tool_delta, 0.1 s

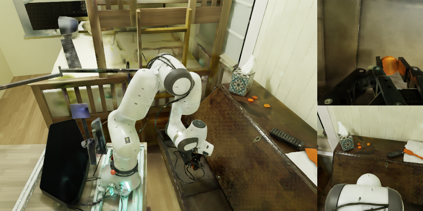R 209 1038 783, 3 100 1, -33 0 94, 30. Camera 1015, 0 60 80, 100 0 0

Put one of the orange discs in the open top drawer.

R498502533500498499470
